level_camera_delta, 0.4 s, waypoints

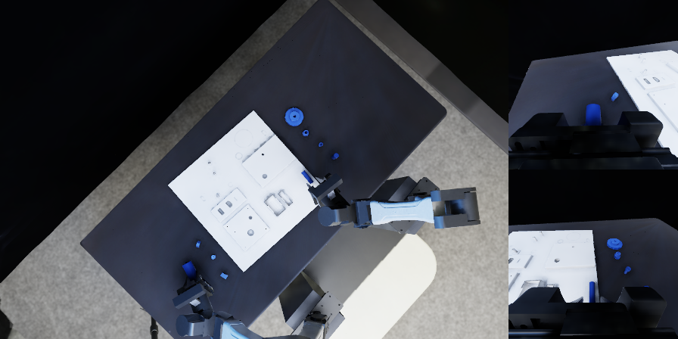R 195 1382 72, -53 51 68, 79 0 62, 34. L -196 1398 -232, -43 50 75, 86 -1 50, 29. Camera 1428, 0 100 8, 100 0 0

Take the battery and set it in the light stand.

R503501500501500499501 L501504497499499499490
